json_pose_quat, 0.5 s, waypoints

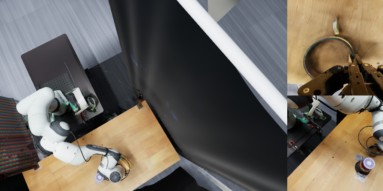R 692 275 21, 1 0 -100, 94 33 1, 4. Camera 535 555 1539, -19 10 -98, 46 89 0
{"arm": {"position": [0.692, 0.275, 0.021], "rotation": [0.001, 0.578, 0.816, 0.003], "gripper": 0.004}}

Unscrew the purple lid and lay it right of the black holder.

{"arm": {"position": [0.690, 0.276, 0.019], "rotation": [0.000, 0.576, 0.817, 0.001], "gripper": 0.026}}
